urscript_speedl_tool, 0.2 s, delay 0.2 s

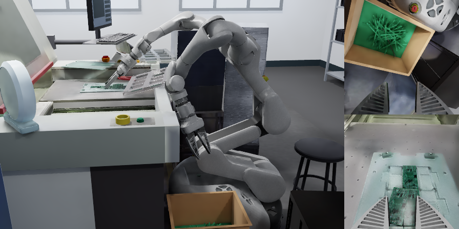R -410 574 2125, -69 72 -5, -10 -3 99, 48. L 139 695 1396, 39 89 -24, 83 -23 50, 50. Camera 599, 0 34 94, 100 0 0

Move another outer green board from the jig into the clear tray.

speedl(in_tool([0.000, -0.003, 0.001, -0.08, 0.01, -0.08]), a=5) # right
rq_move(185) # right
speedl(in_tool([0.000, 0.000, 0.000, 0.00, 0.00, 0.00]), a=5) # left
rq_move(149) # left
